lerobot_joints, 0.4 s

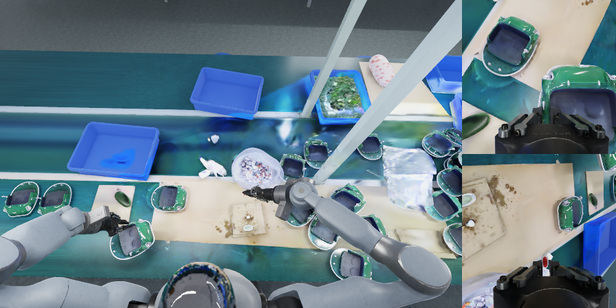R joints -110 -21 67 119 -11 26 -20, 422 -117 224, 26 64 -72, 18 70 69, 11. L joints 72 55 9 -121 -72 -13 29, 287 380 168, 16 -28 -95, -90 -43 -3, 14. Camera 77 -50 1233, 47 0 -88, 2 -100 1
{"right_j1.pos": -110.5, "right_j2.pos": -21.4, "right_j3.pos": 66.9, "right_j4.pos": 118.6, "right_j5.pos": -11.5, "right_j6.pos": 25.8, "right_j7.pos": -19.9, "right_grip.pos": 10, "left_j1.pos": 72.1, "left_j2.pos": 55.3, "left_j3.pos": 9.3, "left_j4.pos": -120.8, "left_j5.pos": -71.6, "left_j6.pos": -12.6, "left_j7.pos": 28.8, "left_grip.pos": 13}

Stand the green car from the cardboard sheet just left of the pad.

{"right_j1.pos": -110.4, "right_j2.pos": -21.3, "right_j3.pos": 66.7, "right_j4.pos": 118.9, "right_j5.pos": -11.4, "right_j6.pos": 25.7, "right_j7.pos": -20.0, "right_grip.pos": 0, "left_j1.pos": 72.1, "left_j2.pos": 55.3, "left_j3.pos": 9.3, "left_j4.pos": -120.8, "left_j5.pos": -71.6, "left_j6.pos": -12.6, "left_j7.pos": 28.8, "left_grip.pos": 0}
